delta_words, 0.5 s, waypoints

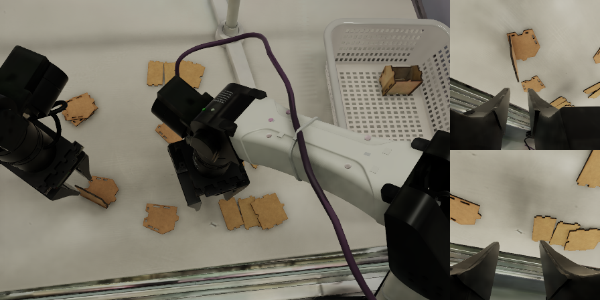R 33 664 177, -8 100 1, 93 7 36, 51. L -178 614 185, 4 99 10, 55 -11 83, 21. Camera 719, 8 93 37, 100 -9 0

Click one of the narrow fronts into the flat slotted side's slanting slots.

R right 12 down 19 near 6 tipnear 1 cw 1 tipright 4 open 1 L left 5 up 9 away 1 tipaway 18 cw 20 tipright 3 open 1
